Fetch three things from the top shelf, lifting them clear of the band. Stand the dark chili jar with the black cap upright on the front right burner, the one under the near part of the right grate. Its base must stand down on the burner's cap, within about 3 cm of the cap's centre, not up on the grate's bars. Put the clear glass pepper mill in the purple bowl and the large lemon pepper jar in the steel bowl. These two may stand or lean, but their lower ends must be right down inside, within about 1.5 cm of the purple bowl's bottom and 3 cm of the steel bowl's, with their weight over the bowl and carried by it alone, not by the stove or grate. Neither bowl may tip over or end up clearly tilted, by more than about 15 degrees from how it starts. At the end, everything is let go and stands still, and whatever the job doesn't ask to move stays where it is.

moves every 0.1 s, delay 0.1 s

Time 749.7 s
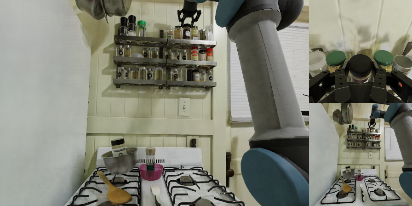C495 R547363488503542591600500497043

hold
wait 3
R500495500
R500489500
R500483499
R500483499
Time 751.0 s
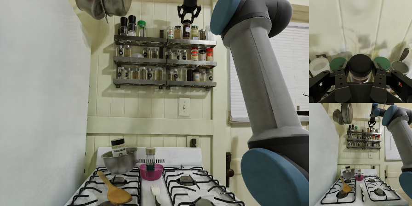C495 R547356486503541591600500497043

R502492487
R503489485
R503488482
R503487482
R502486481
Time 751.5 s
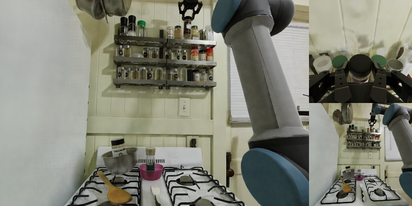C495 R547354481503542591600500497043

R502486481502500500490
R502488485
R502493491
R501495495
R501497497
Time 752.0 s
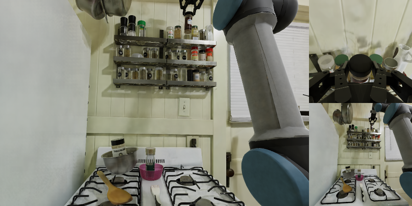C495 R548351477503541591600500497043

R501496497
R502496497
R501497498
R501498499
hold
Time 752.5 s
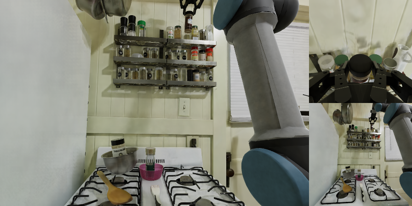C495 R548350476503540592600500497043

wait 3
R500501499
R500502495
R499503489
R499505482501501500490
R499508477
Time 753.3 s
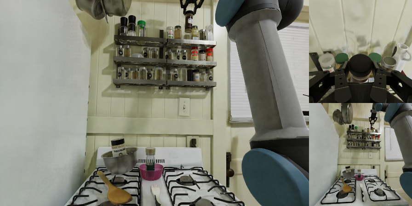C495 R548351474503540591600500497043

R500512471501502500490
R501516466
R502522462501502500490
R503527460
R504532458502502500490
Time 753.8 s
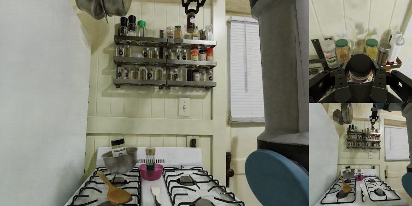C495 R549360459506539592600500494043

R505536457
R506540458
R506541460501501500490
R507541463
R507538467502502500490
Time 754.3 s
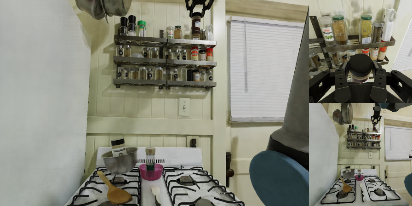C495 R551378441507538592600499492044

R506533472
R504526480
R503516487
R501507494
R500502498
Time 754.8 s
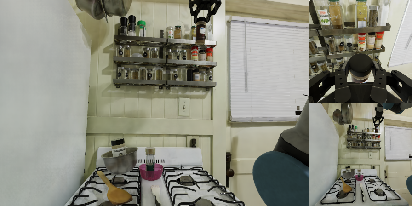C495 R553388433508537593600500491044

hold
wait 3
R498506502
R491524509497501502490
R482550517494503504490
R472579524491505505490
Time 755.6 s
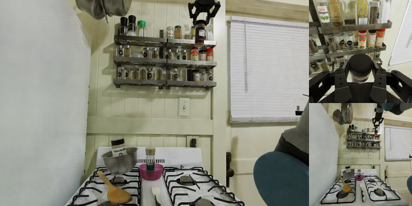C495 R551396435509540591599502490044

R464604524490507505490
R459625517489508505490
R457641505488509504490
R460651489489510502490
R476598488493507500490
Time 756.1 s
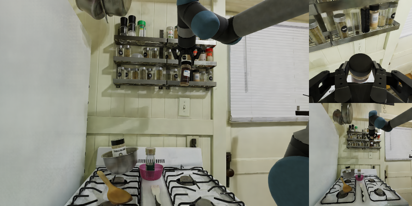C495 R533452440517555582597505477044

R482599477495507499490
R488608465496507498490
R489597468497506499490
R499587461499506498490
R507587452500506497490
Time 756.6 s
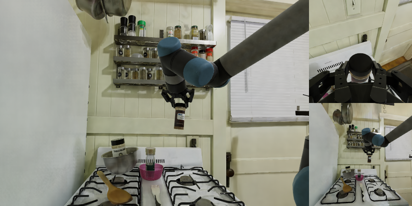C495 R528492428525559577594503467044

R517612432501507494490
R526590436503506494490
R531571442504504495490
R531553452504503496490
R526536464504501497490
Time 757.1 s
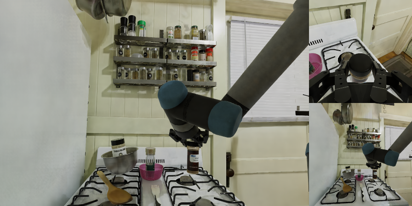C495 R539532400536554576591497459044

R517521479503501497490
R508509490
R502502498
hold
hold
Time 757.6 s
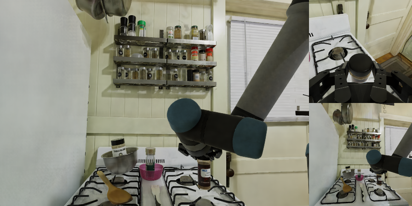C495 R543537395538551577591496458044

hold
R500505500
R500510500
R500512499
R500511499
R500510499
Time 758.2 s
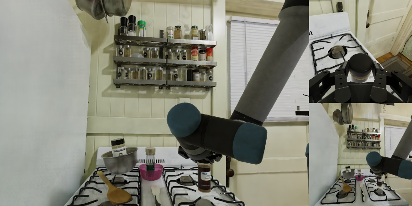C495 R543541395538551577591496458044

R500510500
R500508500
R500507500
R501507499
R501507499
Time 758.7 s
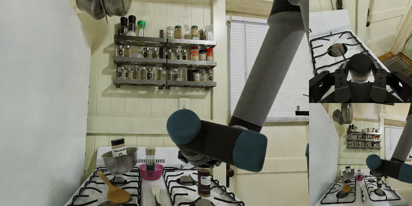C495 R543544395538551577591496458044

R501506499
R500505500
R500504500
R500504500
R500504500
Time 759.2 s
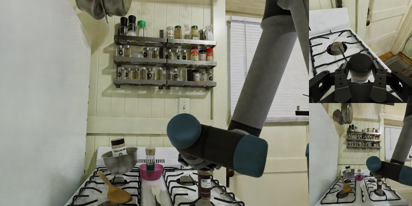C495 R543546395538551577591496458044

R501504499
R501504499
R501503499
R500503500
R500503500
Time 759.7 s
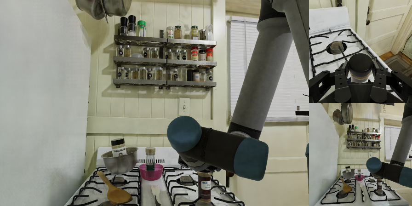C495 R543547395538551577591496458044

R500504500
R500504500
R500503500
R500503500
R501503499
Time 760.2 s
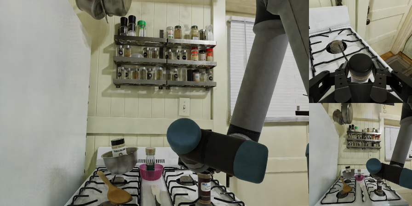C495 R543549395538551577591496458044

R501503499
hold
hold
hold
hold
R500500500500500500540
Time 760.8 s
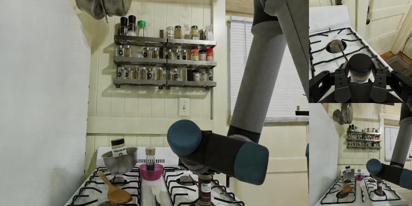C495 R543549395538551577591496458044

R500500500500500500540
R500500500500500500540
R500500500500500500534
R500500500500500500522
R500500500500500500509
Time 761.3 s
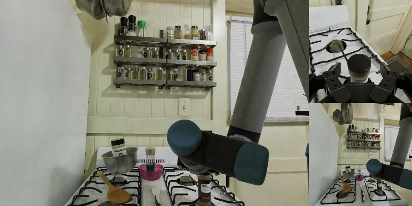C495 R543549395538551577591496458085

hold
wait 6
R497497496
R495493491
R493490488
R494490488
